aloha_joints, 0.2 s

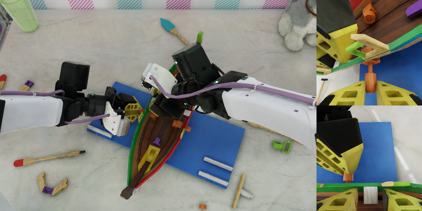R joints 37 108 70 -13 -20 -23, 349 26 93, 26 63 -73, 92 -39 0, 26. L joints -14 108 49 6 57 101, 334 78 67, 11 -89 -44, -65 27 -71, 11. Camera 12 2 714, 46 3 -89, 1 -100 -2
[-0.252, 1.883, 0.850, 0.113, 0.990, 1.760, 0.12, 0.645, 1.892, 1.218, -0.220, -0.358, -0.398, 0.28]

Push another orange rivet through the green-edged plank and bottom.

[-0.264, 1.885, 0.850, 0.132, 0.989, 1.738, 0.00, 0.645, 1.892, 1.218, -0.220, -0.358, -0.398, 0.29]
